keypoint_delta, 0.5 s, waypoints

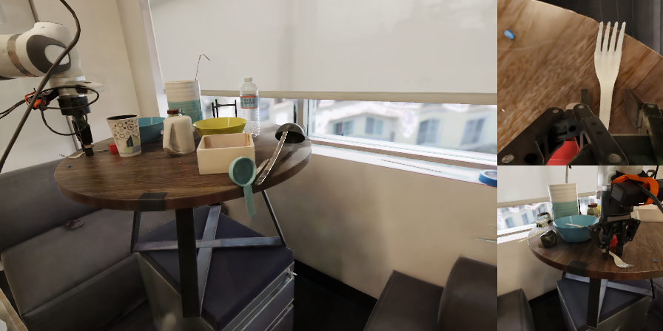R -512 218 750, -1 100 0, -65 0 76, 40. Camera 231, -2 36 93, 100 5 0

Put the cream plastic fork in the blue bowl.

R501499501499500504504501496
